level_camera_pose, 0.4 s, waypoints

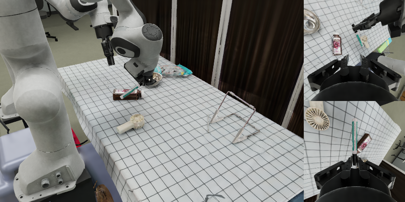R -39 502 946, -12 84 53, -66 -47 59, 15. L -184 425 991, 20 91 -37, 0 -38 -93, 40. Camera 653, 0 54 84, 100 0 0
R490626487488584553434453559015 L454606498520591463500462407040

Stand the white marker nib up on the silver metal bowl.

R484623488486579559443444560000 L464623483526584452532445423040
